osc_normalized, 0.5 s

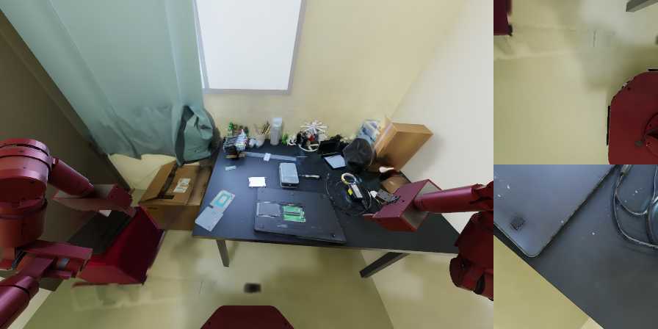R 419 -409 260, 47 4 -88, 58 -76 28, 74. L 411 413 251, 18 1 -98, 0 -100 -1, 74. Base. Camera 128 0 706, 75 1 -66, 1 -100 0

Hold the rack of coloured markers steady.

[0.000, 0.000, 0.000, 0.000, 0.000, 0.000, -1.00, 0.000, 0.000, 0.000, 0.000, 0.000, 0.000, -1.00, 0.135, -0.075, 0.028]
